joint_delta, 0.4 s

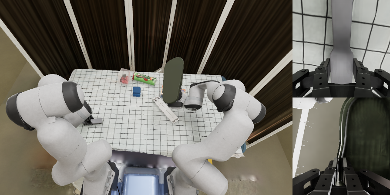R joints -40 42 31 -127 79 48 51, 423 -111 378, -17 54 82, -22 -83 50, 6. L joints 36 8 -14 -160 -28 164 -95, 330 377 36, 3 -16 -99, 99 17 0, 34. Camera -139 -12 1109, 55 1 -84, 6 -100 3

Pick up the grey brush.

R488463450526426531538494 L496447508491521456478466
